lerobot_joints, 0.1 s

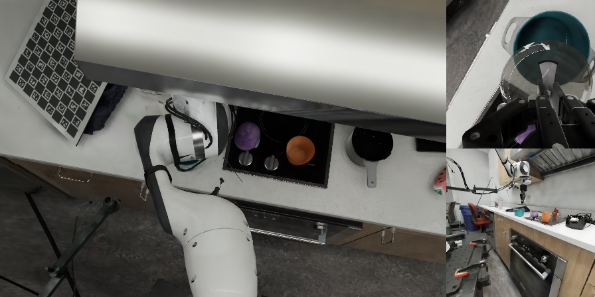R joints 14 23 20 -96 -8 116 77, 560 343 144, -1 0 -100, 65 76 -1, 12. Camera 260 120 1269, 26 13 -96, 46 -89 0
{"j1.pos": 14.3, "j2.pos": 22.6, "j3.pos": 19.8, "j4.pos": -95.6, "j5.pos": -8.1, "j6.pos": 116.2, "j7.pos": 77.2, "grip.pos": 13}

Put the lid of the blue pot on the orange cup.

{"j1.pos": 10.6, "j2.pos": 20.4, "j3.pos": 18.8, "j4.pos": -98.2, "j5.pos": -6.5, "j6.pos": 116.8, "j7.pos": 71.2, "grip.pos": 0}
